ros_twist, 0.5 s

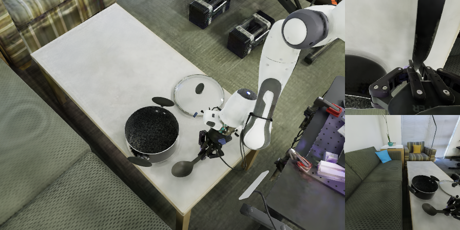R 464 164 60, 17 45 -88, -92 39 2, 19. Camera 233 704 1330, 30 -42 -86, -82 -57 0

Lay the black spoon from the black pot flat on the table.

twist: {linear: {x: 0.000, y: 0.000, z: -0.041}, angular: {x: 0.00, y: 0.00, z: 0.00}}
gripper: {position: 0.000}
